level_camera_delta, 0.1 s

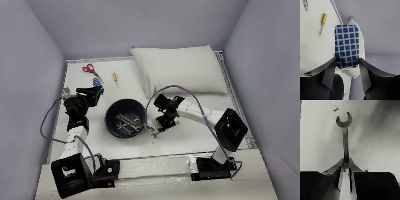R 80 909 306, -30 93 -23, -50 5 86, 11. L -286 776 470, 10 23 97, 24 -95 20, 51. Camera 969, -1 88 47, 100 1 0

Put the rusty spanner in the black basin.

R499449506504530505489 L503500499500501500460
